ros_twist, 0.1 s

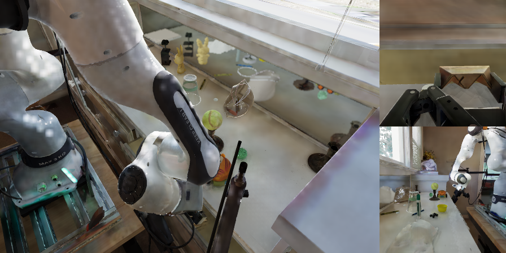R 280 -352 -83, 48 2 -88, -3 100 1, 64. Camera 57 -613 587, 45 57 -69, 79 -62 0

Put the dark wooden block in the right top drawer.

twist: {linear: {x: 0.011, y: 0.001, z: -0.025}, angular: {x: 0.00, y: 0.00, z: 0.00}}
gripper: {position: 0.024}
